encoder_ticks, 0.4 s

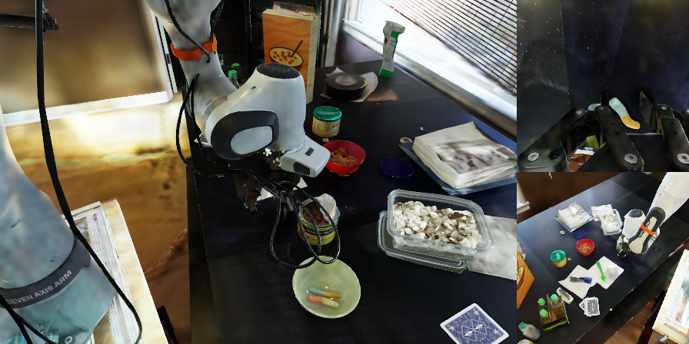R joints 5 20 -7 -150 5 171 13, 435 -24 21, 4 -1 -100, 32 95 0, 39. Camera 148 -411 553, 39 66 -64, 85 -53 -3
2105,2270,1969,342,2110,3997,2193,39

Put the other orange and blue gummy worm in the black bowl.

2104,2283,1970,351,2111,4002,2193,40
